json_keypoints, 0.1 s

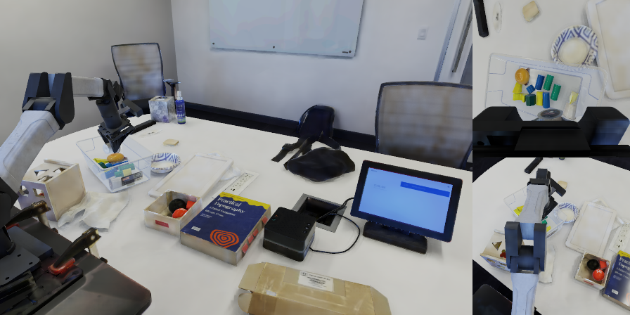R 503 289 150, 33 20 -92, -15 -95 -26, 39. Camera -145 -630 615, 77 45 -44, 50 -86 0
{"arm": {"points": [462.9, 265.1, 260.9, 507.3, 317.4, 158.2, 498.3, 261.3, 142.6]}}

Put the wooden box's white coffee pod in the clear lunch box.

{"arm": {"points": [460.0, 275.4, 234.0, 500.8, 326.7, 130.6, 493.4, 281.0, 116.4]}}
